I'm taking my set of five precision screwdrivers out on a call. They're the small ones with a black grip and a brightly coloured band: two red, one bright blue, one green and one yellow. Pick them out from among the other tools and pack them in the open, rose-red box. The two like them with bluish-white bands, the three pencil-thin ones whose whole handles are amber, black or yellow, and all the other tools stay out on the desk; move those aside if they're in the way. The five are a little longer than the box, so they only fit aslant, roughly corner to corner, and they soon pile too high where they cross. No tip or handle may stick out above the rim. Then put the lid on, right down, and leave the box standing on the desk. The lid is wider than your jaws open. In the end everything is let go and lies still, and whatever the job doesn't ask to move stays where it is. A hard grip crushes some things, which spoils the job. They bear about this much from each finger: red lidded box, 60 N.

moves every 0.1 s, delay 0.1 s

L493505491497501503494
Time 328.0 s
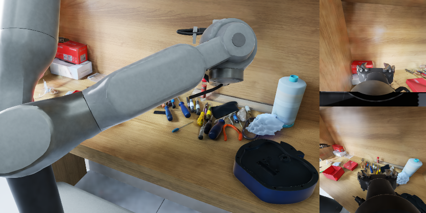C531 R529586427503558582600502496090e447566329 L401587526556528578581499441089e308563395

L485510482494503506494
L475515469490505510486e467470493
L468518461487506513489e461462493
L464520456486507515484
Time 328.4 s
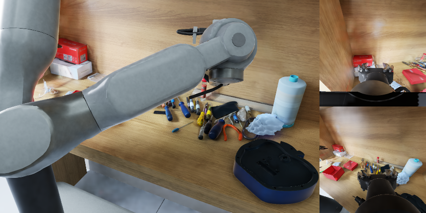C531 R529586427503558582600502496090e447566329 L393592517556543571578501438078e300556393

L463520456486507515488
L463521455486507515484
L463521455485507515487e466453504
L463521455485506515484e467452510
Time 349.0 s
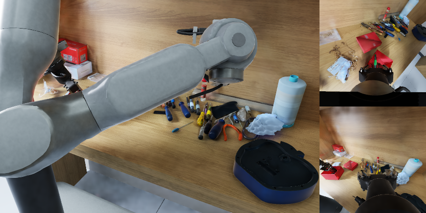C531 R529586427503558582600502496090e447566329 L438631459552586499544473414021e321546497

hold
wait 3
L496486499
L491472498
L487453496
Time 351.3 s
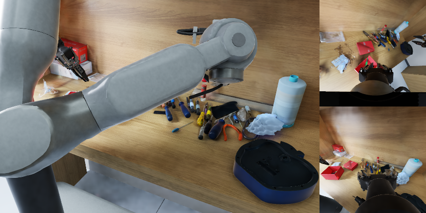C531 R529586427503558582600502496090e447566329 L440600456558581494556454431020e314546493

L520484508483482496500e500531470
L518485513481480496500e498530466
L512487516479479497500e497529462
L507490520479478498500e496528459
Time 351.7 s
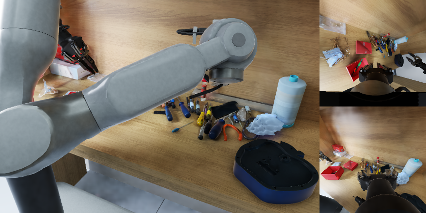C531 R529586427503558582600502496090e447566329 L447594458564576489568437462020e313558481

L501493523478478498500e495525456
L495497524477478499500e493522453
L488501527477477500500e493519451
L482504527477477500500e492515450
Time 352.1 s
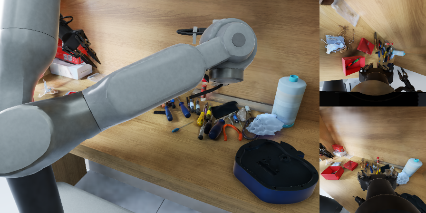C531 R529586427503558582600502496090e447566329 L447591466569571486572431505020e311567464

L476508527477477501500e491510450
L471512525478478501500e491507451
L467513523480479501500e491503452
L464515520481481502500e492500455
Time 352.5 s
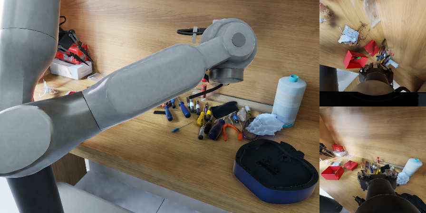C531 R529586427503558582600502496090e447566329 L437594475573567485565440547020e308572444

L465514517483483501500e493498460
L466513514485484501500e493496464
L468512510488486502500e494496469
L473510508490489502500e496496475
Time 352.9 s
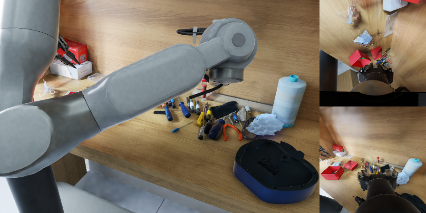C531 R529586427503558582600502496090e447566329 L424599481575565487552455573020e305571429

L480507506493492501500e497497483
L487505505496495500500e498498489
L494503502e499499495
L498501501
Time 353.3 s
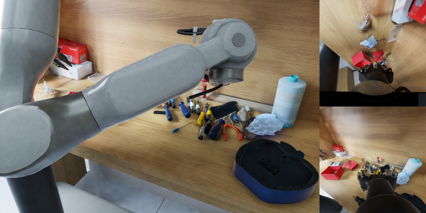C531 R529586427503558582600502496090e447566329 L417601482576564488545462581020e304570423

hold
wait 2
R501500499e501498498
R506498494499500498500e503493492
R512497488497501496500e506485483
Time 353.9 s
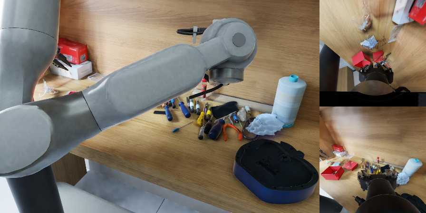C531 R530586427503558582600501496090e447564328 L417601483576564488545462581020e304570422

R518495482495502494500e510476474
R522492480494501492500e514467468
R525488480493500491500e519459465
R527484482493500491500e523450463
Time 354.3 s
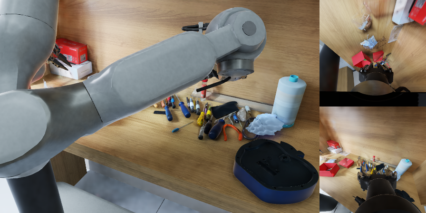C531 R537583421510561579599492493090e451555319 L417601483576564488545462581020e304570422

R528482486493499490500e527442464
R527481492493498490500e531435468
R524481501494497491500e536430474
R521483511495497493500e540427482
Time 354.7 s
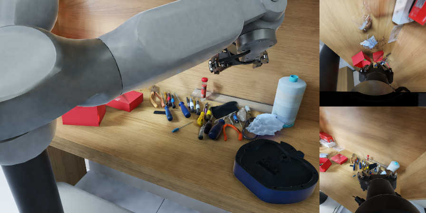C531 R549574418519564575597478494090e462533306 L417601483576564488545462581020e304570422

R516488520495497495500e545427492
R510495529496496497500e549429502
R504503536497496499500e551433512
R498513540498498502500e552440521
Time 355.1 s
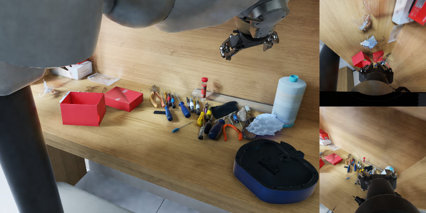C531 R556568427522564574596471497090e478506304 L417601483576564488545462581020e304570422

R492523541498499505500e552449529
R487533539498501507500e551459535
R483541534498503508500e548469539
R478549528497504510500e545479541
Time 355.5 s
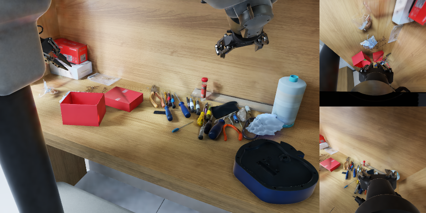C531 R555575443520565573597476494090e498488314 L417601483576564488545462581020e304570422

R475555521496506511500e541489541
R475557514496507511500e536498539
R473557506495507510500e531504535
R475554500495508509500e525508530
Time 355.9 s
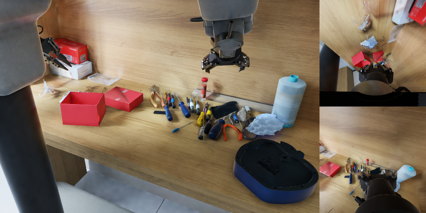C531 R548594451519570569598489484090e513483328 L417601483576564488545462581020e304570422

R476548496495507509500e520510525
R479541494495506507500e515510520
R486530493496505505500e510508514
R489518496498503503500e506505508
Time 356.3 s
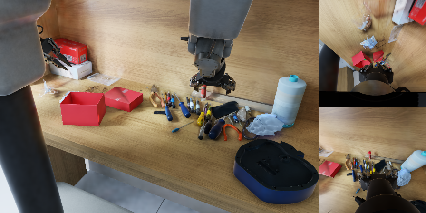C531 R540611449518575563597498475090e520486337 L417601483576564488545462581020e304570422

R496508498e503502504
R498503499
hold
hold
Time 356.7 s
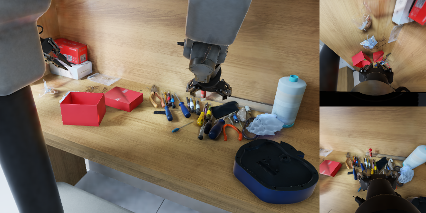C531 R539614449518576562596499473090e521488339 L417601483576564488545462581020e304570422

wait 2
R502508507497500501492
R504515515495500502492
R507519524494499502484
R508522527493499502484
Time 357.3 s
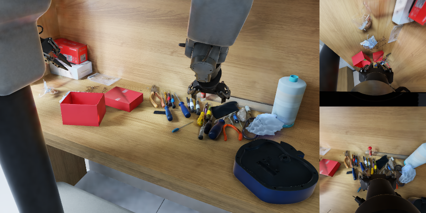C531 R539619451516581557596500473083e523492343 L417601483576564488545462581020e304570422

R508522529493499502484
R507522530493499502484
R507518526495499502484
R505514522496499501484
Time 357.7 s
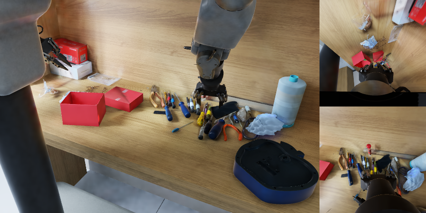C531 R542628459513587548597500474062e528503352 L417601483576564488545462581020e304570422

R503508512498500501484
R501501508500500500484
R502499502500500500484
R501499502500500500484
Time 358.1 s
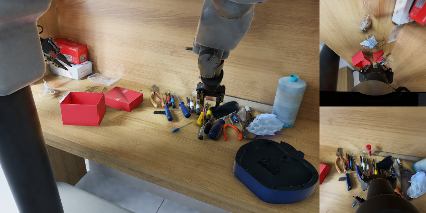C531 R543631463512588545597500475041e529507356 L417601483576564488545462581020e304570422

R501499501500500500484
R501499501500500500484
R501499501500500500489
R501499500500500500494
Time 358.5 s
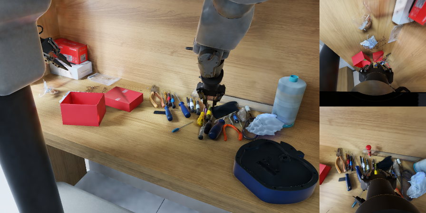C531 R543631463512588545597500475021e529507357 L417601483576564488545462581020e304570422

hold
hold
hold
R501505503
R501510505
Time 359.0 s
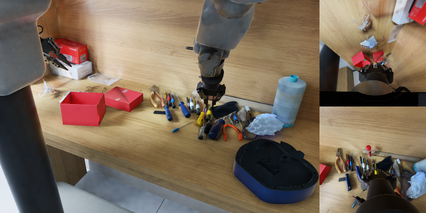C531 R544631464512588545597500474017e529508357 L417601483576564488545462581020e304570422

R500514507
R499515506
R498511502
R498506500
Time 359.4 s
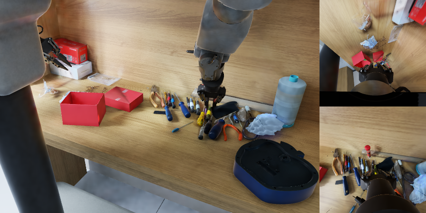C531 R544635466512588545597500474017e530510360 L417601483576564488545462581020e304570422

R498503498
R499502498
R498502499
R498502499
R499502499
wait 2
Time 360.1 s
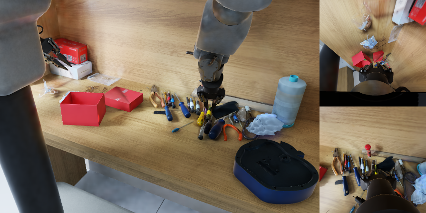C531 R544636466512588545597500475017e530511360 L417601483576564488545462581020e304570422

R500500500500500500493
R500500500500500500493
R500500500500500500490
R500500500500500500492
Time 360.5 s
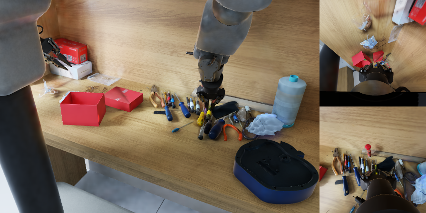C531 R544636466512588545597500475011e530511360 L417601483576564488545462581020e304570422

R500500500500500500492
R500500500500500500495
R500500500500500500495
R500486500
R500472500501500500491
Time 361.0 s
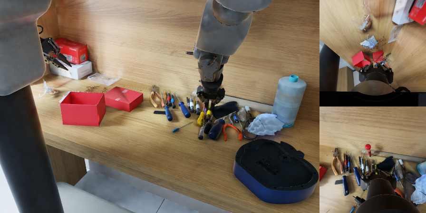C531 R544636466512589545597500475011e530510359 L417601483576564488545462581020e304570422

R499449503512499496491
R498436503520497493491
R478455492513487492491
R462479488505478491491
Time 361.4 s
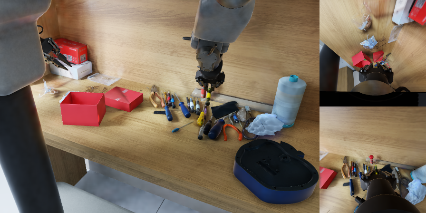C531 R542617468514579560598497480011e527501350 L417601483576564488545462581020e304570422

R450493492501473492491
R450497492499473492491
R450498494499473492491
R449498495499473493491
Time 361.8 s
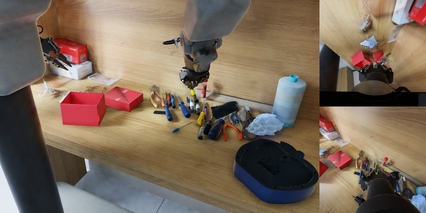C531 R523613466500576565597485518011e525496345 L417601483576564488545462581020e304570422

R450498496499473493491
R450497496499473492491
R449497498499473492491
R447497498499473492491
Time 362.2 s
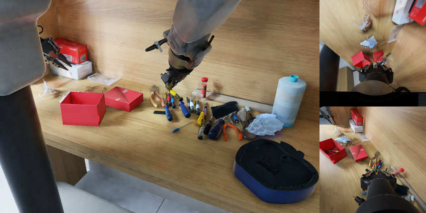C531 R504613463485579560580475554011e525496346 L417601483576564488545462581020e304570422

R448496499500473492491
R448495500500473493491
R448495500500473493491
R448494501500472492491
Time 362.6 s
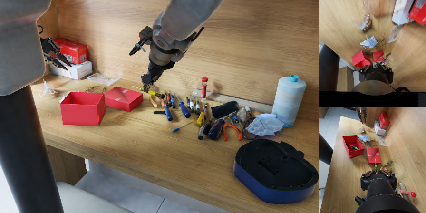C531 R484613461473583549550469580011e527500349 L417601483576564488545462581020e304570422

R447494501500472492491
R447493503501472493491
R446493502501472493491
R446494502501472492491
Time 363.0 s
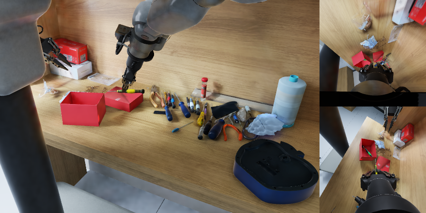C531 R465613459466587535511466594011e529509358 L417601483576564488545462581020e304570422

R445494501500472493491
R444494501500471493491
R446493502501472493491
R447493501501473494491
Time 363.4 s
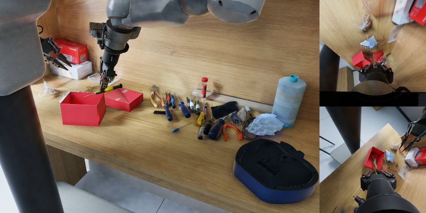C531 R446612458466592520471469591011e531520376 L417601483576564488545462581020e304570422

R458494501501480496491
R469495502501486497491
R485497502500493498491
R494498503501497500491
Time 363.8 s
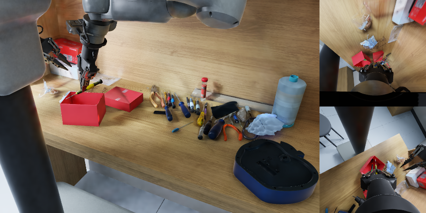C531 R432611458468594512448472580011e529527393 L417601483576564488545462581020e304570422

R501499502
hold
hold
hold
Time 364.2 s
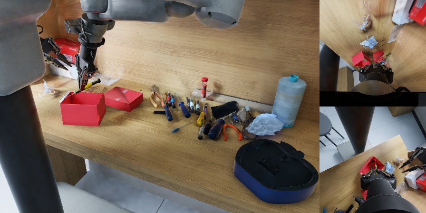C531 R431611458468594512446472579011e528527395 L417601483576564488545462581020e304570422

hold
R500510499
R499521497
R498529492
R496531490498500501491
R496526490496500503491
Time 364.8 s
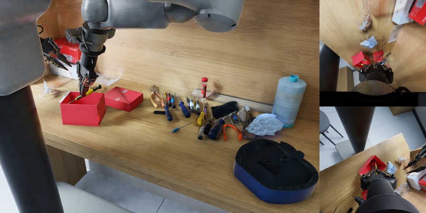C531 R431618458468594513446470579011e528529394 L417601483576564488545462581020e304570422

R498521492495500505491
R500512497495500507491
R502507498494501508491
R503505501495502509491
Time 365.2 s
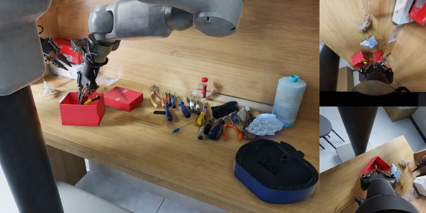C531 R429625455460591507448471580011e527530392 L417601483576564488545462581020e304570422

R503505501495502509491
R504505501497506505491
R504503502499510501491
R501502498499510500491
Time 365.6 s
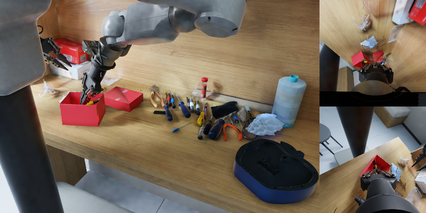C531 R430626456452587506456470584011e528530389 L417601483576564488545462581020e304570422

R498500497499509500491
R498502498499504500491
R498503498500499501491
R499504499
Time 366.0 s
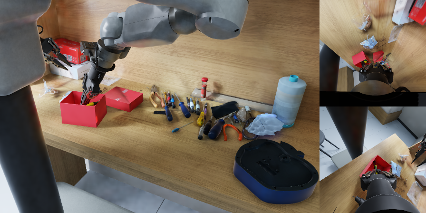C531 R430626456452587509463471588011e528530387 L417601483576564488545462581020e304570422

R500505499
R500504498499500500514
R499502499499500500511
R499501499500500500509
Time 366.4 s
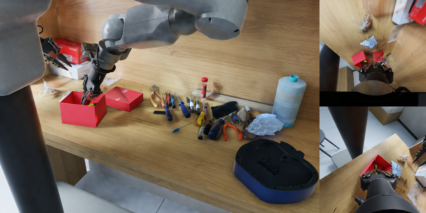C531 R430627456452587509463470588015e528530387 L417601483576564488545462581020e304570422

hold
hold
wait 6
R507488499
R513476498
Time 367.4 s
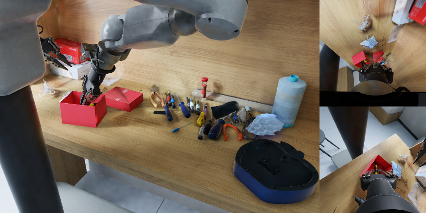C531 R430627455452587509463471588020e528529386 L417601483576564488545462581020e304570422

R524462502500504500500
R529454504500508501500
R537471510500517504500
R542491513500525505500
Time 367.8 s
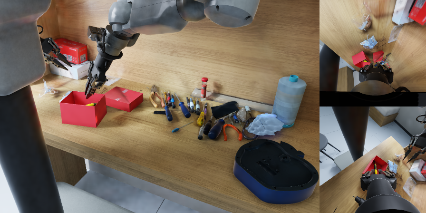C531 R437613455450586512471470591020e531521378 L417601483576564488545462581020e304570422

R545504511498528506500
R544506508498528506500
R545506509498528506500
R544506508497528506500
